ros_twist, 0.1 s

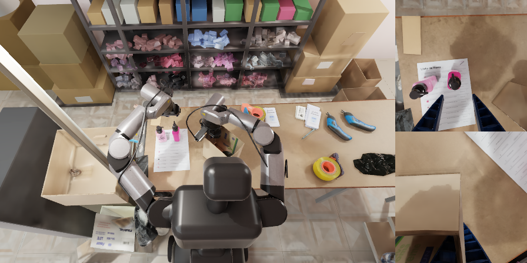R 431 -6 160, 0 0 -100, 69 72 0, 4. L 510 204 256, 34 -9 -94, -3 -100 9, 42. Camera -155 48 1209, 51 2 -86, 0 -100 -2

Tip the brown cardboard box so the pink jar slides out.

right_twist: {linear: {x: -0.001, y: 0.004, z: -0.001}, angular: {x: 0.00, y: 0.00, z: 0.00}}
right_gripper: {position: 0.000}
left_twist: {linear: {x: 0.000, y: 0.000, z: 0.000}, angular: {x: 0.00, y: 0.00, z: 0.00}}
left_gripper: {position: 0.042}
